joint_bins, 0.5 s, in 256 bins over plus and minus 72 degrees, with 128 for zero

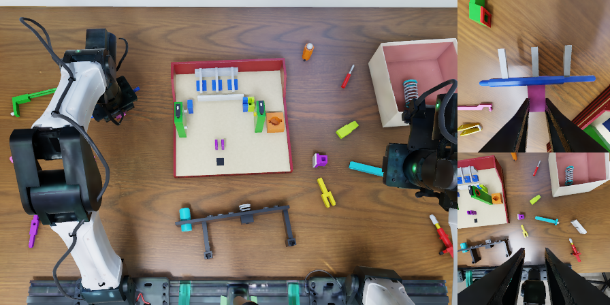R joints -5 65 79 -83 -1 0, 220 -267 269, 36 -2 -93, -7 -100 0, 31. L joints 3 119 90 -55 -5 -29, 416 290 60, 10 9 -99, 55 -83 -2, 24. Camera 24 27 900, 32 0 -95, 0 -100 0

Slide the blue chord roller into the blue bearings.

128 128 128 128 128 128 84 114 141 177 102 127 128 0
